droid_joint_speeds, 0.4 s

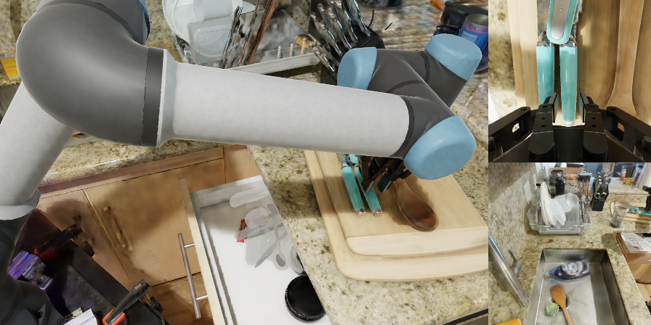R joints -226 -48 62 -97 -90 -88, 608 -428 249, -9 9 -99, 67 -73 -12, 28. Camera 78 -483 782, 56 41 -72, 59 -80 0

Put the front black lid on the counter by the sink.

[0.00, -0.03, -0.10, 0.13, 0.00, 0.00, 0.59]
